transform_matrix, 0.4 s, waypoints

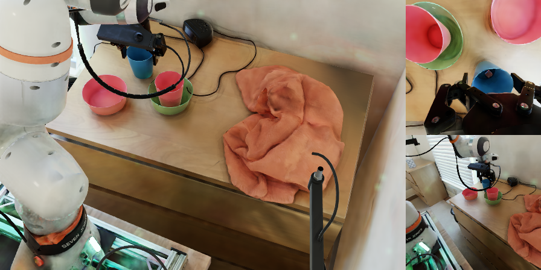R 523 106 64, 0 -1 -100, -14 99 0, 88. Camera -303 -469 1059, 54 25 -80, 42 -91 0
matrix: -0.991 -0.137 -0.004 0.523 -0.137 0.991 -0.005 0.106 0.005 -0.005 -1.000 0.064; gripper: 0.088

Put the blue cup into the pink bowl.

matrix: -0.991 -0.137 0.002 0.532 -0.137 0.991 0.002 0.109 -0.002 0.002 -1.000 0.056; gripper: 0.036
